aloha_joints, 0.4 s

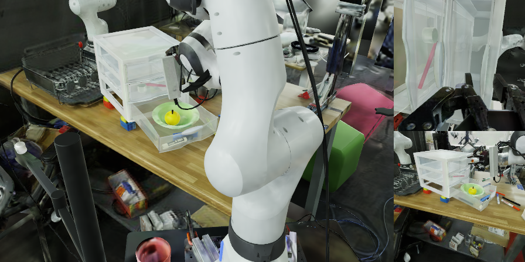R joints 35 20 -26 -124 148 133 -65, 702 180 287, 82 52 -22, 18 13 97, 29. Camera -531 169 793, 84 -7 -54, -8 -100 0
[0.606, 0.352, -0.460, -2.168, 2.591, 2.314, -1.137, 0.35]

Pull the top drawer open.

[0.605, 0.353, -0.459, -2.176, 2.590, 2.293, -1.138, 0.36]
